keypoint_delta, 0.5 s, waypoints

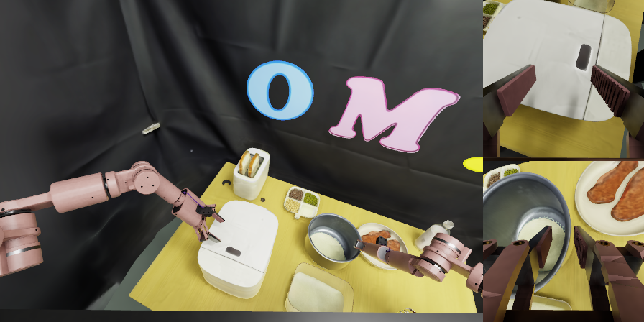R 451 839 375, 2 84 54, 88 24 -42, 28. L -72 720 380, 57 82 -8, -13 0 -99, 66. Base. Camera 975, 0 71 70, 100 0 0

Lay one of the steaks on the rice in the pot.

R500481493492497506510502497 L501492503497500485501499515 B500500500
